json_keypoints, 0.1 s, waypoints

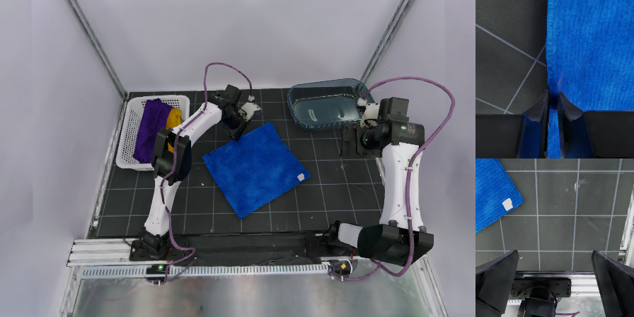R 239 -353 240, 49 0 -87, 0 -100 1, 86. L 427 23 73, 19 -42 -89, -84 -54 8, 9. Camera -179 24 954, 50 0 -87, -2 -100 -1
{"right": {"points": [179.3, -353.0, 344.7, 238.5, -300.4, 240.1, 238.6, -406.4, 240.6]}, "left": {"points": [404.9, 74.1, 179.3, 415.1, 15.7, 74.0, 439.2, 31.2, 71.7]}}

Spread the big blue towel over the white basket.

{"right": {"points": [179.5, -353.1, 344.9, 238.2, -300.6, 240.0, 238.4, -406.6, 240.6]}, "left": {"points": [405.9, 80.4, 198.1, 430.1, 23.5, 94.8, 446.0, 35.5, 93.8]}}
